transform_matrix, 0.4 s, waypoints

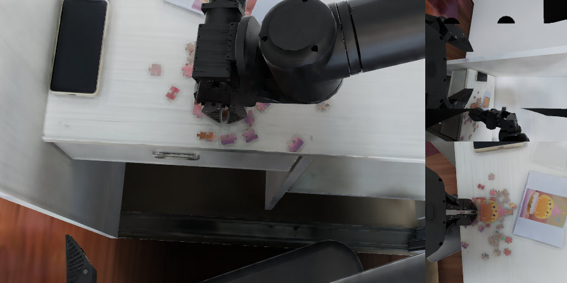R 378 -59 15, 0 0 -100, -41 -91 0, 9. L 267 234 157, 95 -15 -26, -16 -99 -2, 108. Camera 149 33 797, 24 -7 -97, -30 -95 0
right matrix: 0.912 -0.411 0.000 0.378 -0.411 -0.912 0.000 -0.059 0.000 0.000 -1.000 0.015; gripper: 0.009
left matrix: 0.257 -0.162 0.953 0.267 -0.063 -0.987 -0.151 0.234 0.964 -0.021 -0.264 0.157; gripper: 0.108

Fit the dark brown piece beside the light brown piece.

right matrix: 0.934 -0.358 0.004 0.388 -0.358 -0.934 -0.002 -0.057 0.005 0.001 -1.000 0.027; gripper: 0.027
